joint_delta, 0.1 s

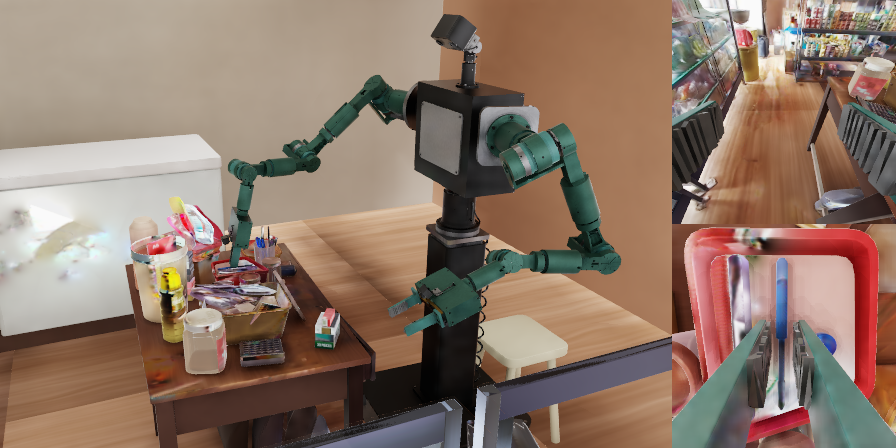R joints -44 77 74 -51 16 83 23, 611 -268 128, 21 -1 -98, -5 -100 0, 15. L joints 116 98 -91 -121 26 27 -23, 362 466 248, 94 -1 -35, -1 -100 2, 80. Camera 937 1617 948, -32 -88 -34, -94 34 0

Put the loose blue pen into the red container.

R500499500499501501495508
